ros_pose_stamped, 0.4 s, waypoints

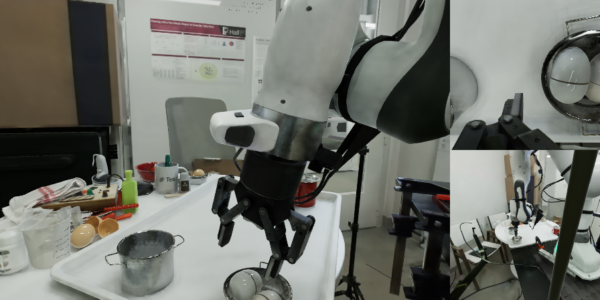R 441 180 93, 25 -5 -97, -94 23 -26, 76. Camera 330 511 309, 39 -90 -17, -92 -40 0
pose: {position: {x: 0.4413, y: 0.1798, z: 0.0935}, orientation: {x: -0.611, y: 0.781, z: -0.098, w: 0.084}}
gripper: {position: 0.0756}

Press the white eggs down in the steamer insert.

pose: {position: {x: 0.4408, y: 0.1758, z: 0.1077}, orientation: {x: -0.622, y: 0.773, z: -0.099, w: 0.080}}
gripper: {position: 0.0753}
